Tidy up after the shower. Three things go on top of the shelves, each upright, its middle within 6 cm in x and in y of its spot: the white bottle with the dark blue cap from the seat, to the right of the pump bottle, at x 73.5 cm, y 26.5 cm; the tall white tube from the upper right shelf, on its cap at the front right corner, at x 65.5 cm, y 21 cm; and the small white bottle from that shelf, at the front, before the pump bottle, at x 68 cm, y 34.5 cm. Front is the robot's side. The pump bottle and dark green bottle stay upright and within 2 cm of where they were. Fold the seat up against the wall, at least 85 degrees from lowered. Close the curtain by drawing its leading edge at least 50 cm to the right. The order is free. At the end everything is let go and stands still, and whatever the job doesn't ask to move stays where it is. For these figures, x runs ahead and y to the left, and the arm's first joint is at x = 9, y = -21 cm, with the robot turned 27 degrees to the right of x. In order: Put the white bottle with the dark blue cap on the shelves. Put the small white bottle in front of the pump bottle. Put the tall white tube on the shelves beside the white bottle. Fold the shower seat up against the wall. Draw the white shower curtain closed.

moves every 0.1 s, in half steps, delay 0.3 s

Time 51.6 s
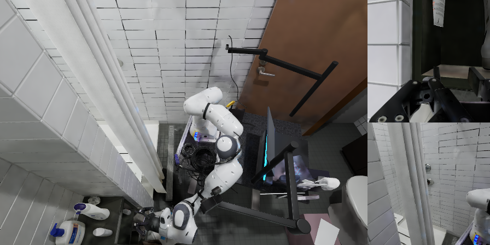C556 R429773280407525528471500404040e555700345

R486548522e488510496
R485544519e485504494
R487538516
R487530511
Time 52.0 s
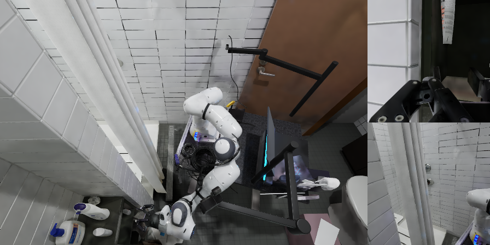C556 R427781284407525528471500404040e554703345

R490520506
R491516504e485488494
R493518505e483488493
R493522505
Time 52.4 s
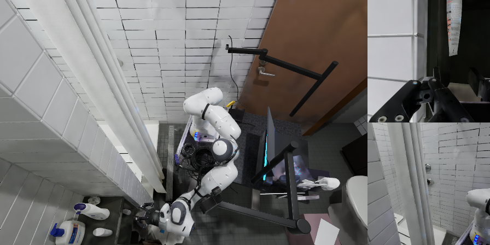C556 R426786287407524528471500404040e552704345

R494524506
R496518503
R497512501
R496508498e487484495
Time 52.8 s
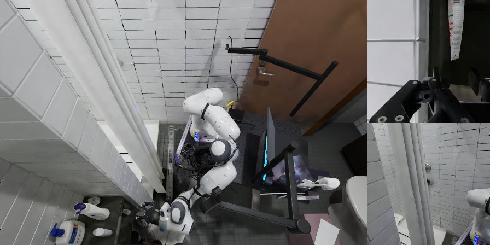C556 R425788288406523527472500404040e551704344

R496506498e487482495
R496506498
R498506499
R498504499
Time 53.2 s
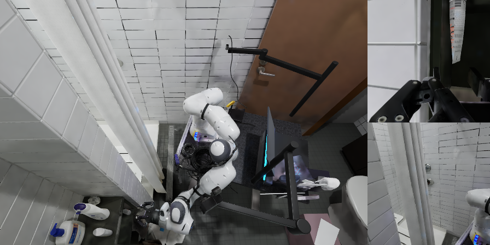C556 R425789288406522527472499404040e550704344

hold
hold
R502502505
R502502505
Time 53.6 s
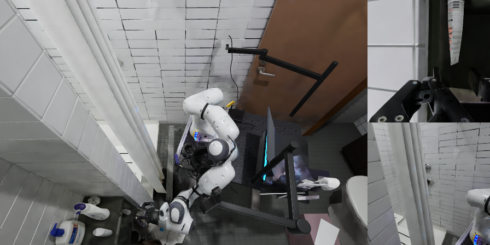C556 R425789288406524526473499404040e549702344

R502500505
hold
hold
R503496499
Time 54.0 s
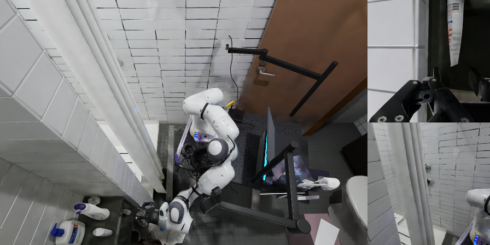C556 R425790288407525526473500404040e549702343

R503496499
R503496499
hold
hold
hold
